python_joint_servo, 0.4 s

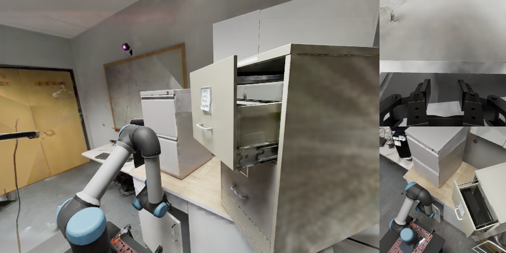R joints -183 -40 132 -204 -93 -173, 503 95 -140, 37 -7 -93, 18 98 0, 34. Camera -163 -590 669, 80 55 -23, 55 -83 -6
arm.servo_j([-3.196, -0.690, 2.299, -3.555, -1.615, -3.026])
arm.gripper.move(0.034)

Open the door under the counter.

arm.servo_j([-3.193, -0.645, 2.292, -3.602, -1.619, -3.025])
